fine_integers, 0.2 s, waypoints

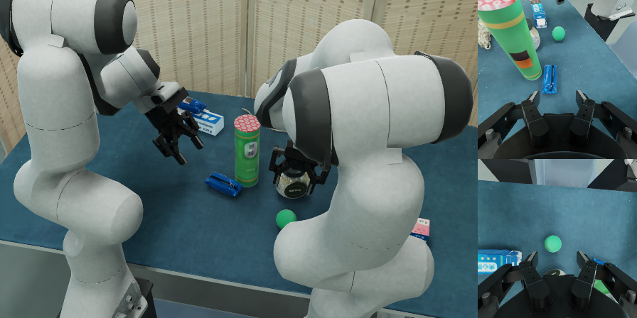R 318 -102 145, -15 15 -98, -5 99 16, 68. L 394 184 115, -17 -62 -77, -96 26 0, 64. Camera -535 -204 1041, 70 19 -69, 27 -96 0
31846,-10212,14535,964,-29813,-2280,6781,39389,18361,11471,15384,-20120,5527,6412

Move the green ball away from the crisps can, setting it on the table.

31816,-10352,15967,931,-29772,-2228,6769,39405,18375,11483,15377,-20119,5506,6395
